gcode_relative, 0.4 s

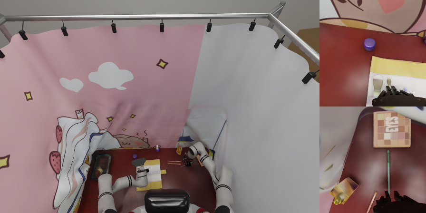R 415 -185 54, 11 4 -99, -93 -35 -12, 15. L 381 150 14, 42 7 -91, 18 -98 1, 5. Camera -56 33 1316, 64 -2 -77, -3 -100 0

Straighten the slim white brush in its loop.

T1 G91 G1 X0.0 Y0.0 Z0.0 A0.0 B0.0 C0.0 S15.2
T2 G91 G1 X20.9 Y3.8 Z1.4 A0.1 B0.2 C0.0 S0.0
